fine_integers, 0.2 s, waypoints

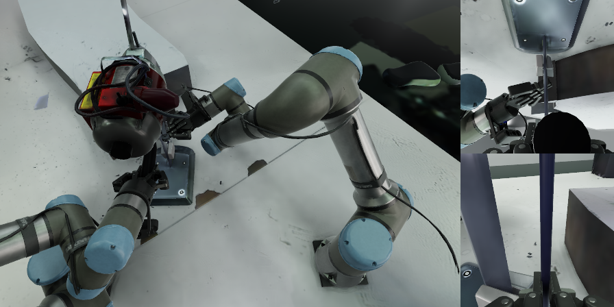R 436 165 120, -32 86 -39, 94 34 -1, 9. L 216 168 258, 84 0 -54, -1 100 0, 38. Camera -177 -43 925, 55 -2 -84, -5 -100 -1
43583,16530,12048,-11886,-16783,-7710,913,21645,16840,25842,-97,21412,15,3759

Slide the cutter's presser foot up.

43580,16525,16419,-11851,-16790,-7769,49,21643,16829,25841,-93,21413,12,2820
